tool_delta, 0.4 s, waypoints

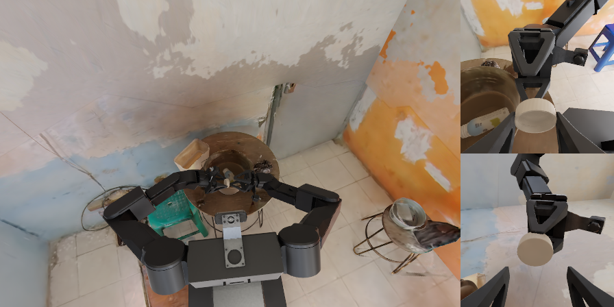R -9 1062 561, -94 -30 -16, 30 -95 6, 57. L -55 1045 545, 85 50 14, 18 -2 -98, 39. Camera 1325, -2 83 56, 100 3 0

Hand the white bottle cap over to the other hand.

R502504506499502500501 L503500496501500501461
